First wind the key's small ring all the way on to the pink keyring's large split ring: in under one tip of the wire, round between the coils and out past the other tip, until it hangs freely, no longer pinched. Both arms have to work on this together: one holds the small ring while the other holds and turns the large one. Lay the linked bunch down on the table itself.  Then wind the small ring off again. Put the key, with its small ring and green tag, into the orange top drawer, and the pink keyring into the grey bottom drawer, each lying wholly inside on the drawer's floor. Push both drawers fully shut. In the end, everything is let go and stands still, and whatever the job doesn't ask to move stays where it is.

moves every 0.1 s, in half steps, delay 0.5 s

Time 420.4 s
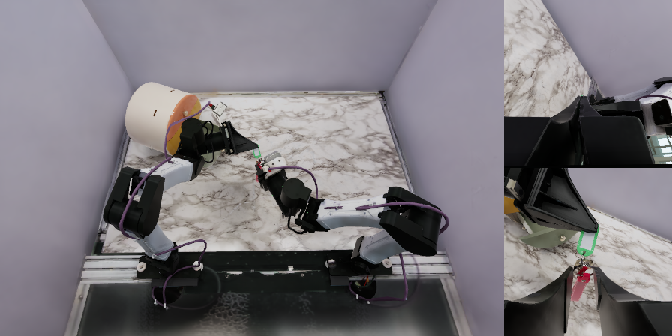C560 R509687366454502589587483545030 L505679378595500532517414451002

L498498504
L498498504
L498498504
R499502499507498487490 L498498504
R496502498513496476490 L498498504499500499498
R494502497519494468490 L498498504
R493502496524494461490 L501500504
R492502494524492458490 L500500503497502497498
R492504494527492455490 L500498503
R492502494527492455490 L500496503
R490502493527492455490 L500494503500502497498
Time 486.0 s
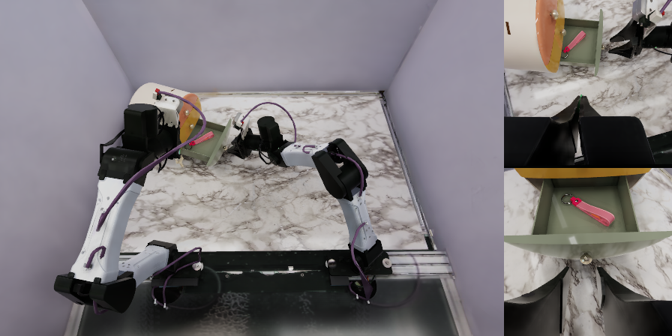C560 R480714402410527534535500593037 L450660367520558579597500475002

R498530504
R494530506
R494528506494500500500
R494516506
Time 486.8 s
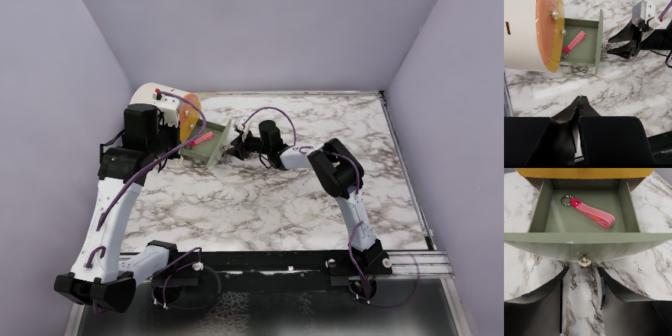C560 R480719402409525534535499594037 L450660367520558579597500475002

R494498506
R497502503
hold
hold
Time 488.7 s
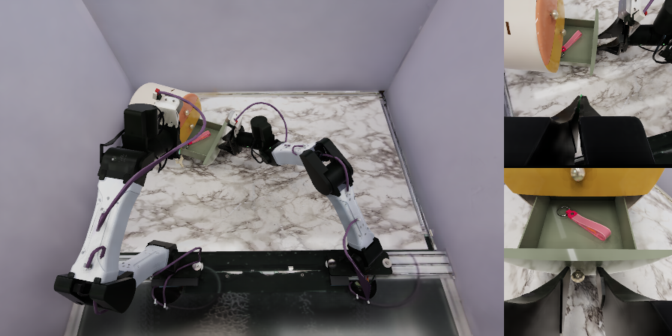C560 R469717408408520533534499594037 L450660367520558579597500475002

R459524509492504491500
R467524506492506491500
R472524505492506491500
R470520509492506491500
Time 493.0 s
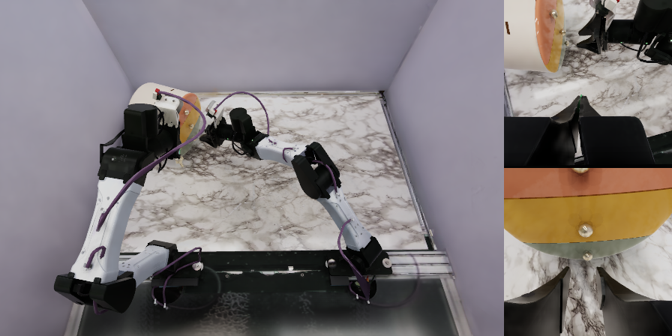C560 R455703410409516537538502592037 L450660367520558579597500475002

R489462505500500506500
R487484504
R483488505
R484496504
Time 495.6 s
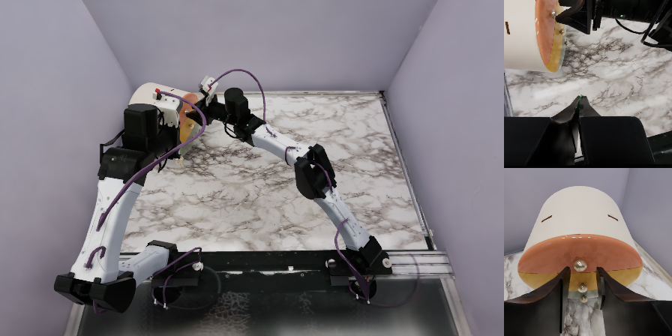C560 R447680416408502539539500592037 L450660367520558579597500475002

R499504499
hold
hold
hold
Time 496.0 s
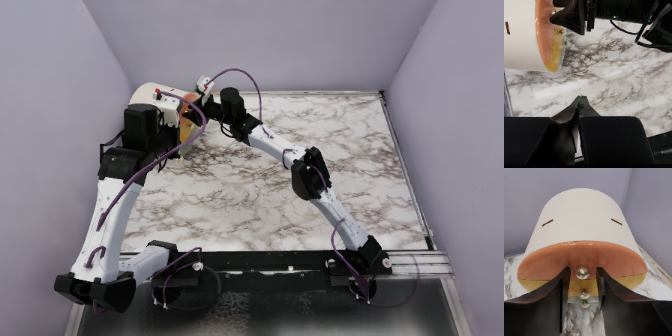C560 R445681416408502538538500592037 L450660367520558579597500475002

hold
hold
hold
R500498500500500500494
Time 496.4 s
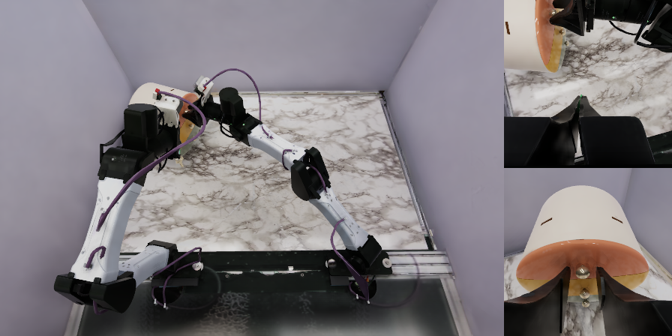C560 R445681416408503539539500592037 L450660367520558579597500475002

R500500500500500500494
R501500501500500500488
R501502501500500500488
R501502501500500500488
R500502500500500500488
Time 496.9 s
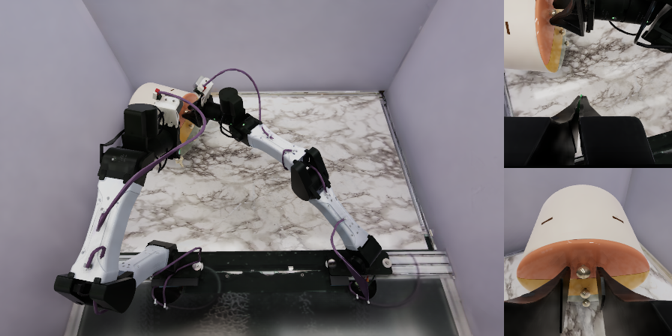C560 R445681415408504538539500592036 L450660367520558579597500475002

R501502501500500500489
R501502501500500500490
R501502501500500500494
R501502501500500500494
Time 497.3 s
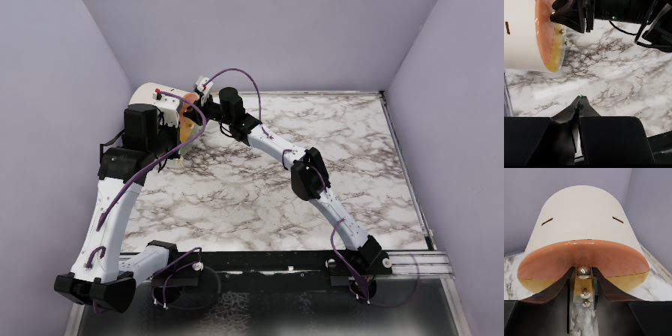C560 R445681415408504538538500592020 L450660367520558579597500475002

R500502500500500500494
R500502500500500500504
hold
hold
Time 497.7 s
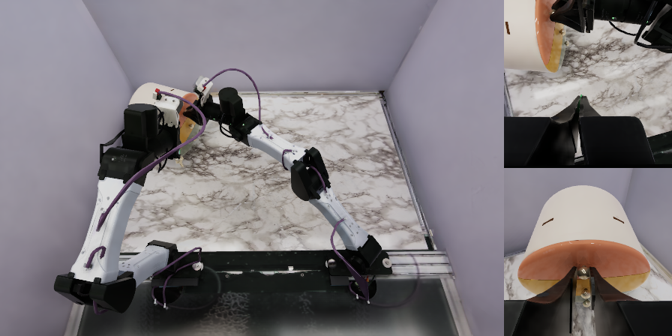C560 R445681415408504538538500592019 L450660367520558579597500475002

R509502497
R514502495
R527502488
R537502481
R546502479496498496500
R549502479494498494500
R549502479496498496500
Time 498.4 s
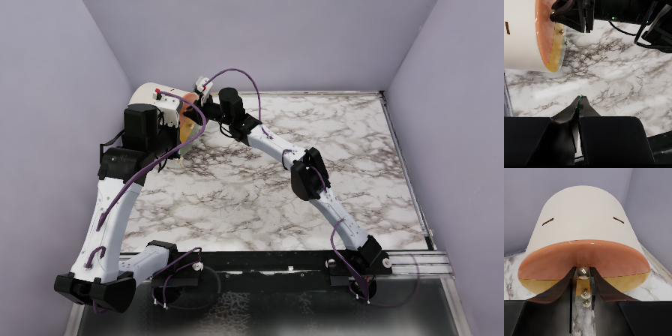C560 R445681415408502538538500592019 L450660367520558579597500475002

R550502477496498496500
R550502477496498496500
R550502477496496496500
R550502477496496496500
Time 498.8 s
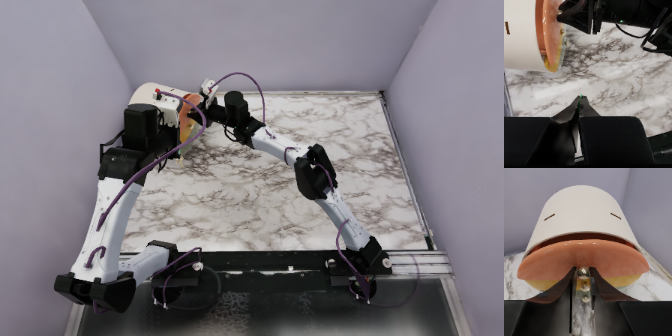C560 R450681413408501540540500592019 L450660367520558579597500475002

R550502477496496496500
R552502476496496496500
R552502476496496496500
R550502477496496496500
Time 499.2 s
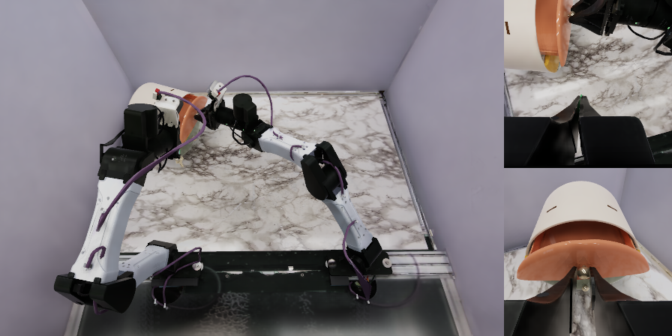C560 R456681411408501540540500592019 L450660367520558579597500475002

R546502479496496496500
R540500481496496496500
R530500485496496496500
R527502485496496496500
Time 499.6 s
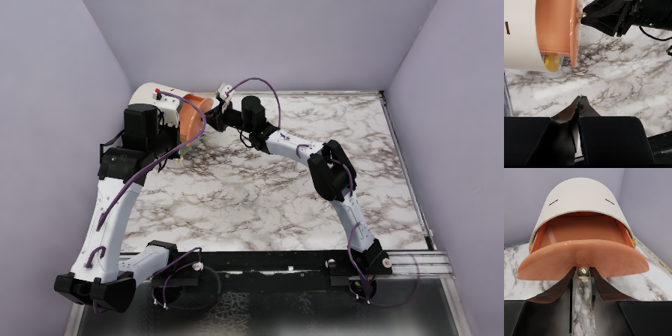C560 R462681409408501540540500592019 L450660367520558579597500475002

R527500485496496496500
R532500484496496496500
R532500484496496496500
R530500485496496496500
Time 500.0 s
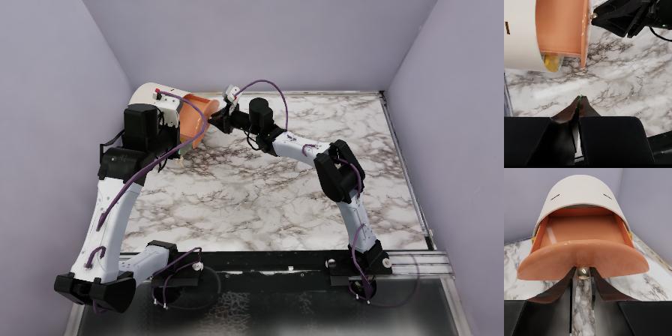C560 R467681407408501540540500592019 L450660367520558579597500475002

R524500485496496496500
R519500488496496496500
R517500489496496496500
R514500489496496496500
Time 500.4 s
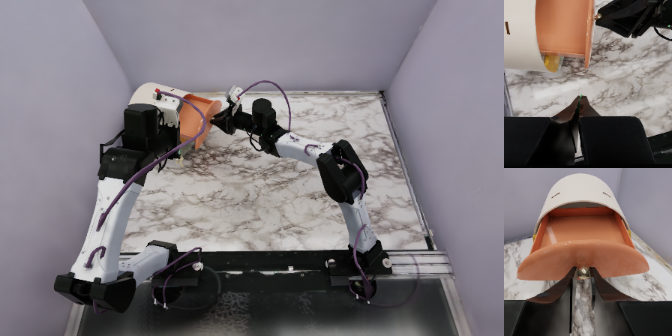C560 R469681406408501540540500592019 L450660367520558579597500475002

R516500491496496496500
R514500489496496496500
R513500490496496496500
R509500492
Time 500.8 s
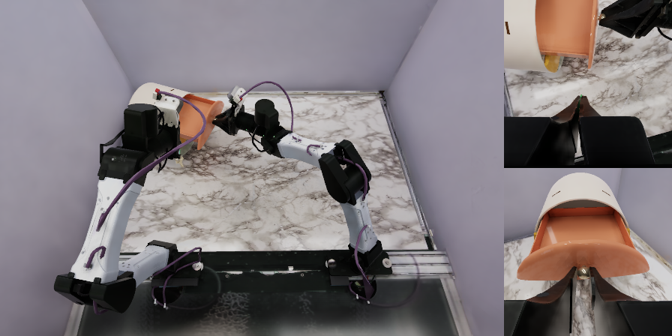C560 R470681406408501540540500592019 L450660367520558579597500475002

R503500494
R500500494
R497500494
R497500497
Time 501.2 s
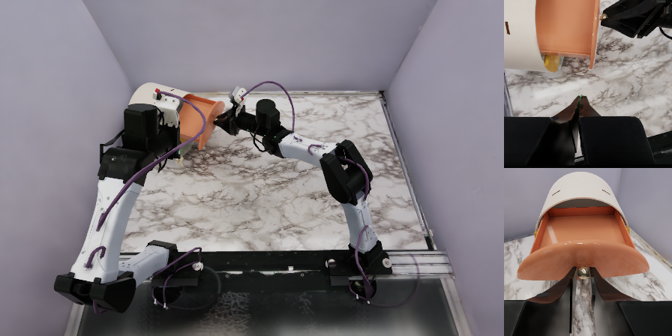C560 R472681405408502540540500592019 L450660367520558579597500475002

R496500496
R496500496
R497500497
R497500497
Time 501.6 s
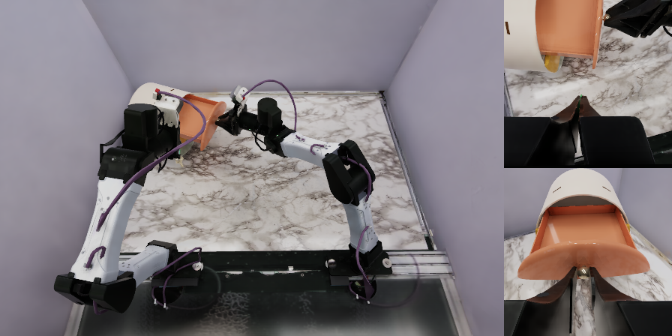C560 R473681405408504539539501592019 L450660367520558579597500475002

R497500497
R497500497
hold
L495496530494504503498
L490492556487506504498
L487488570486508505498
L491494580482512504498
L498504574477514505498
L498492571479516504498
L504494576480516505498
L506508577477516505498
L510518563476516506498
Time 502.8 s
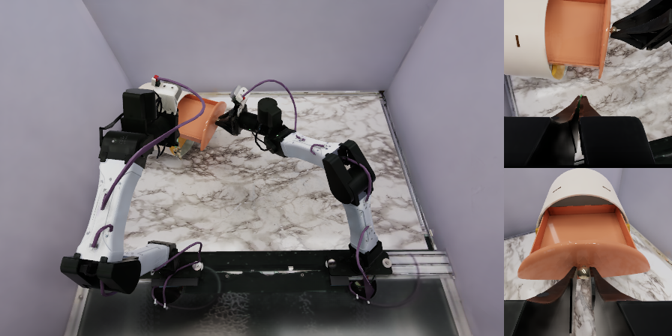C560 R473681405408504539539501592019 L448659378519563575597500476002

L513528560477512505498
L516536554479510504498
L517546541483508502498
L519552529487508501498
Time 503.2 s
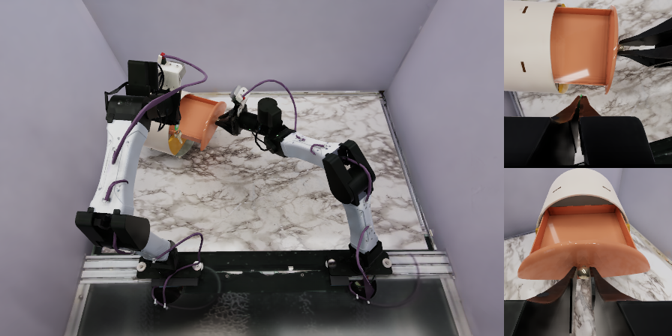C560 R473681405408504539539501592019 L448658393521569569596501471002

L517552515492506500498
L518544513497506500498
L521534525
L522522537
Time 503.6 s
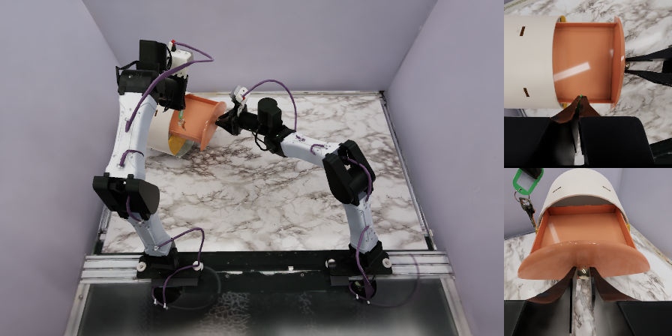C560 R473681405408504539539501592019 L449662405521575563595501468002

L526518547
L527524552
L526530547
L522530540
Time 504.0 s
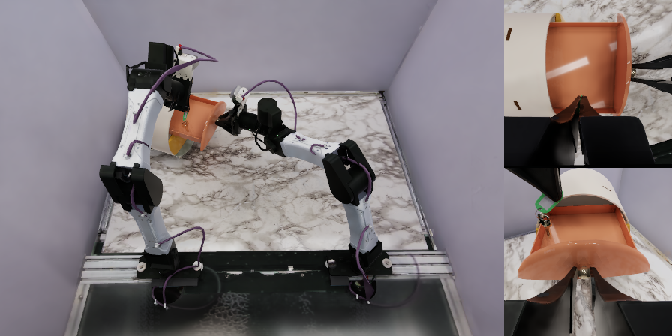C560 R473681405408504539539501592019 L451669407521578559594500467002

L515520533
L512514530
L511512526
L512512522
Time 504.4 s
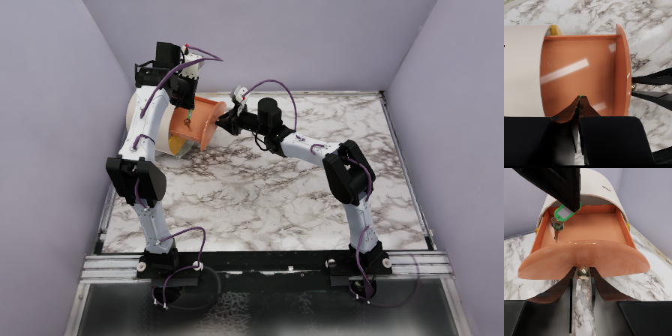C560 R473681405408504539539501592019 L454673413522578558594500465002

L512516519
L511522514
L508530512
L507538510494498500498
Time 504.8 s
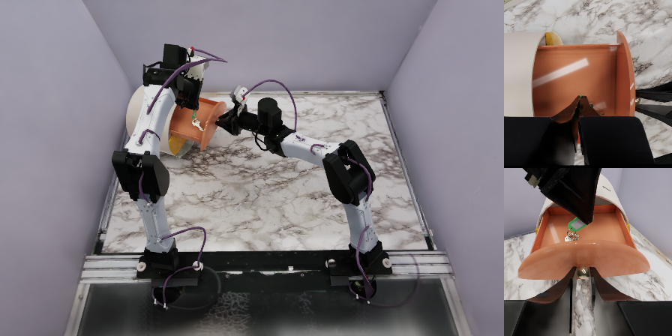C560 R473681405408504539539501592019 L455677417522578558593500464002

L506536506494498500498
L506530503494498500498
L506526500494498500498
L506520500
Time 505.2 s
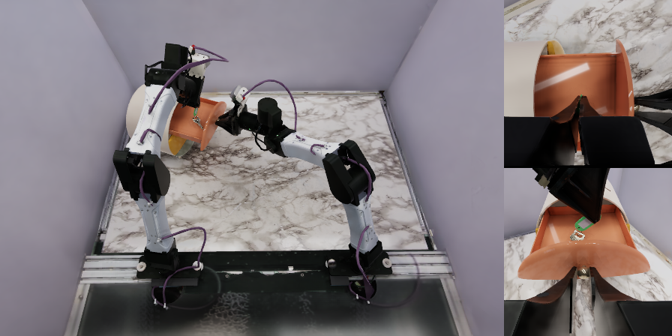C560 R473681405408504539539501592019 L456677419523576561593501464002

L506518500
L506520500
L503518500
L503516500
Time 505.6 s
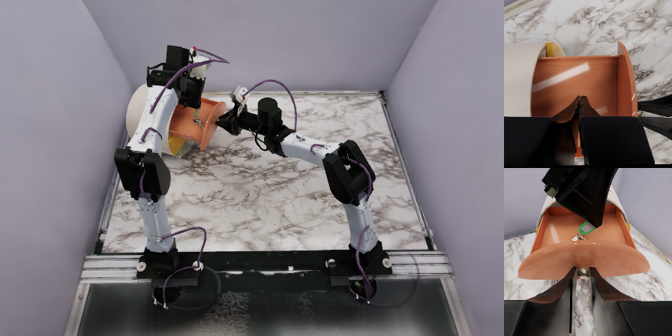C560 R473681405408504539539501592019 L456679420523576561593501464002

L500510500
hold
L500502497
L500502497
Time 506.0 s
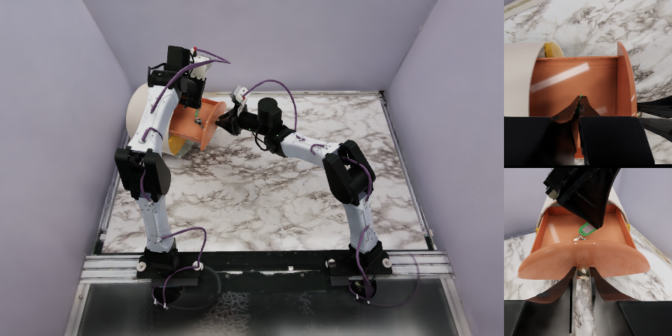C560 R473681405408504539539501592019 L457680420523577560594500465002

L500502497
L500502497
hold
L500502497
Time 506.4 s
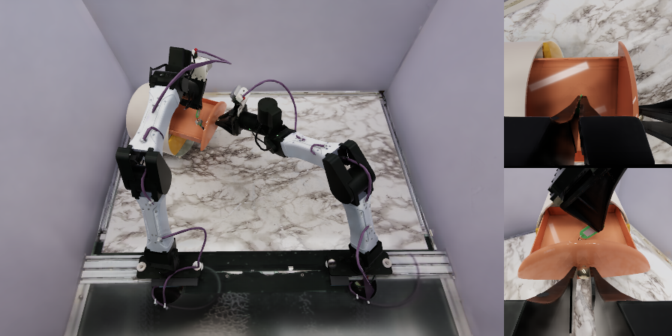C560 R473681405408504539539501592019 L457681420522577560594500465002

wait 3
L501508501
L501512504
L501512504497500500528
L501512504497500500528
L503508503499500499525
hold
L500490500
L500488500
L500490500
L500488500
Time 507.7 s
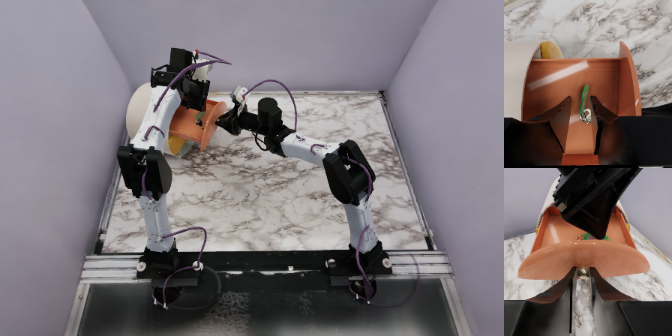C560 R473681405408504539539501592019 L457684421522578558594500465030

L501490501
L501488501
L501488501
L499460493
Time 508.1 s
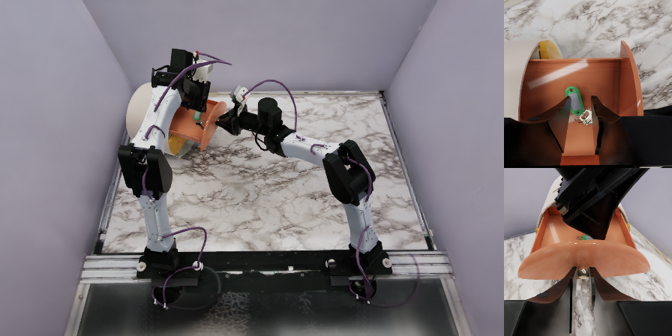C560 R473681405408504539539501592019 L457684421522578558594499465030

L495432486
L487398457507500499500
L478374430511498497500
L477402409509498497500
L476420402507498496500
L478446407507498496500
L478468419504496496500
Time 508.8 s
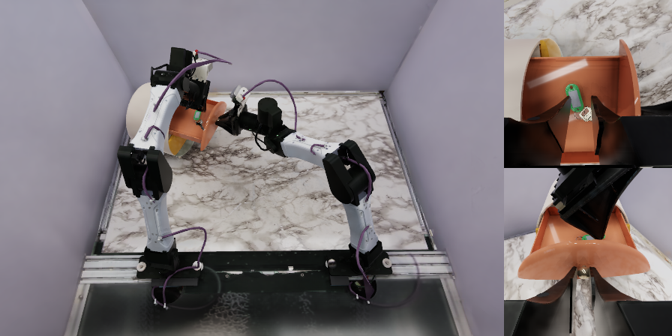C560 R473681405408504539539501592019 L457678420522577560594500465030

L482488429503494497500
L485490435506492497500
L485488437510492496500
L485480437513490496500
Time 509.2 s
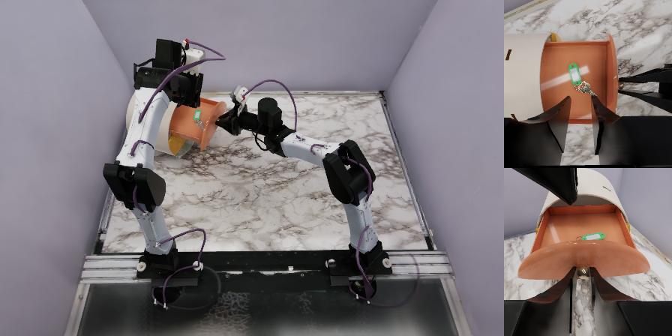C560 R473681405408504539539501592019 L455662406523572566594501466030

L485482432516490496500
L486486430516488496500
L486496433514488498500
L487496452511490500500
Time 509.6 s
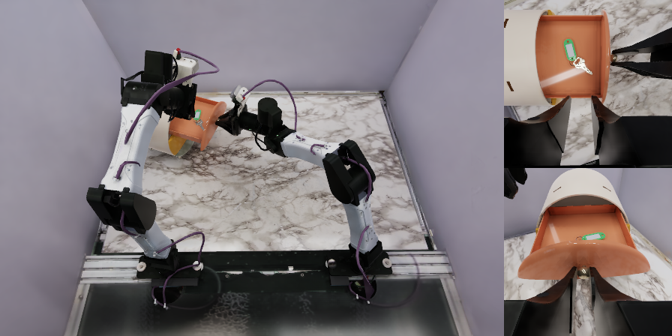C560 R473681405408504539539501592019 L453661393523572566595499467030

L492500466511492500500
L492506477507492502500
L493512481504492502500
L493508484504494502500
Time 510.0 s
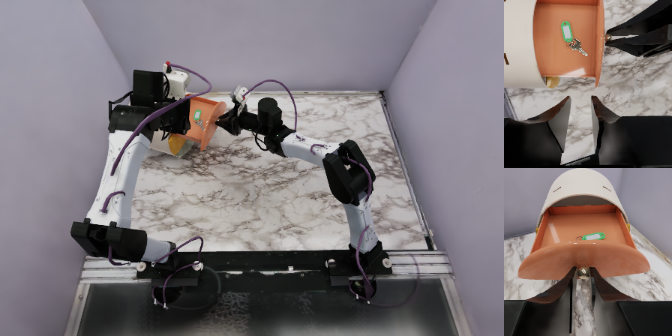C560 R473681405408504539539501592019 L451659379523566571596498471030

L493504490507494502500
L493504493506494503500
L494504494506494503500
L493502496504494502500
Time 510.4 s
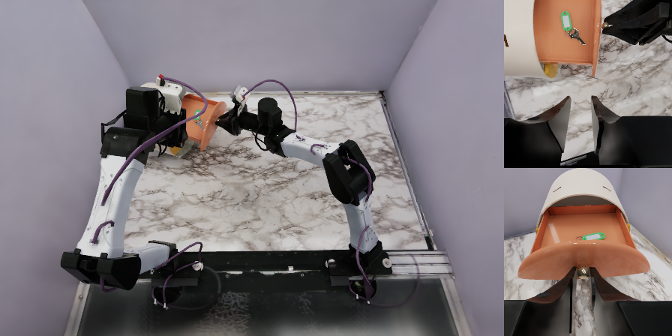C560 R473681405408504539539501592019 L451659372522563574596498473030

L493506496504494502500
L493504498
L494504506
L495502510
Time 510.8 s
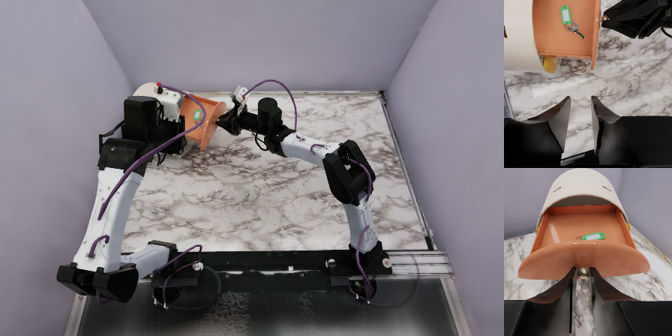C560 R473681405408504539539501592019 L451659368522561576596499473030

L497504514
L497506514
L497506514
L495506513
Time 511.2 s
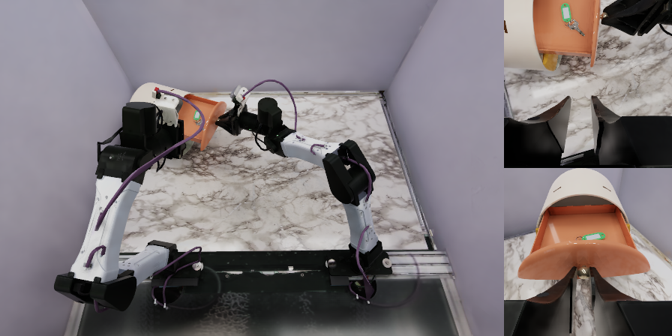C560 R473681405408504539539501592019 L450659365522559578597498474030

L498506510
L498504507
L499502501
hold
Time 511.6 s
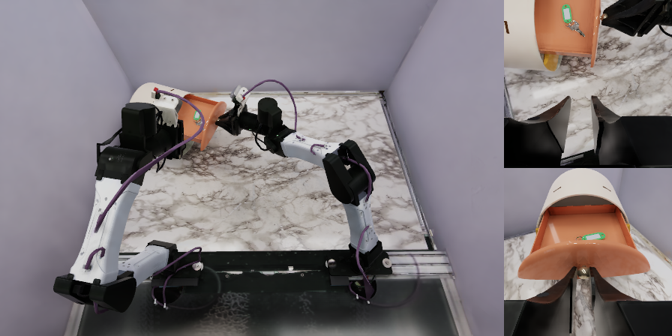C560 R473681405408504539539501592019 L450659366521559578597499475030

hold
hold
R480500508
R460500516
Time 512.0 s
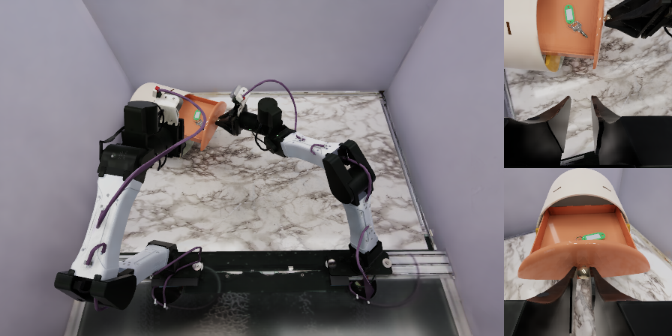C560 R473681405408504539539501592019 L450660367519559578597500476030

R443498524
R428498529
R427498528
R427498528
R429500526
R431500526
R450500520
